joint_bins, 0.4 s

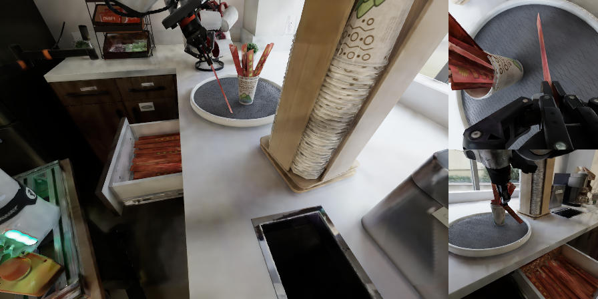R joints 13 23 7 -89 -39 112 -15, 694 104 184, 25 -49 -84, -70 51 -50, 4. Camera 282 -508 416, 46 57 -68, 79 -62 1

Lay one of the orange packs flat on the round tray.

132 150 128 142 121 136 128 1
